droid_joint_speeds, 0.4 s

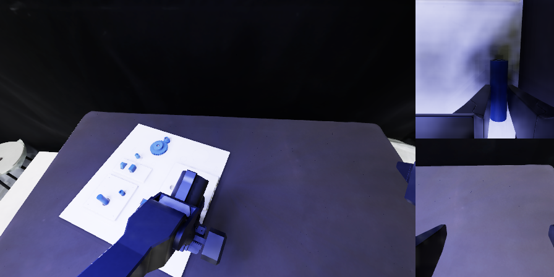R joints 0 70 73 -43 1 1, 354 -253 274, 77 -2 -64, -2 -100 0, 86. L joints -18 92 51 -40 0 -1, 279 160 23, 17 -5 -98, -29 -96 0, 11. Camera 178 94 543, 62 6 -78, 8 -100 -2

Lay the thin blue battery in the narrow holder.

[0.00, 0.00, 0.00, 0.00, 0.00, 0.00, 0.00, 0.00, -0.05, 0.07, -0.12, 0.00, 0.00, 1.00]
